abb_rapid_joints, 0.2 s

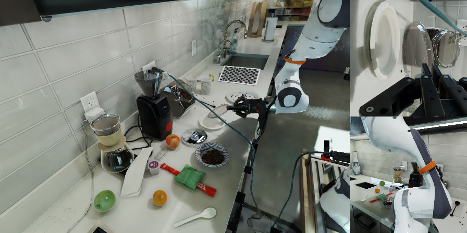R joints -51 28 -5 -134 112 108 -72, 474 -342 103, 97 14 -22, 22 2 98, 9. Camera 303 534 626, 42 -72 -55, -88 -47 -6
MoveAbsJ [-51.3,28.0,-5.4,-134.4,111.8,107.8,-71.8], vmax, fine, tool0;
g_MoveTo 8.7;

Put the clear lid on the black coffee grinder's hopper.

MoveAbsJ [-51.2,27.3,-5.5,-134.5,111.6,108.2,-71.5], vmax, fine, tool0;
g_MoveTo 0.3;
